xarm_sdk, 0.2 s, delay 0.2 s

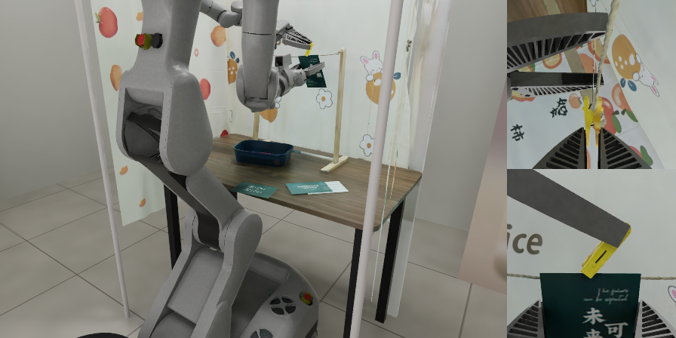R 670 -21 396, 97 -7 24, -10 -99 10, 98. L 632 -24 476, 9 -93 -35, 91 -6 40, 13. Camera -693 -689 516, 77 54 -35, 57 -82 0
right.set_servo_cartesian([670.4, -21.0, 396.1, 22.7, -75.2, 152.3])
right.set_gripper_position(691)
left.set_servo_cartesian([632.3, -24.3, 475.7, 131.0, 58.0, 41.7])
left.set_gripper_position(92)

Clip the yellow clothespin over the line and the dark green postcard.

right.set_servo_cartesian([672.7, -24.2, 394.1, 22.4, -75.4, 152.8])
right.set_gripper_position(676)
left.set_servo_cartesian([633.2, -26.1, 480.6, 129.8, 57.8, 40.5])
left.set_gripper_position(62)
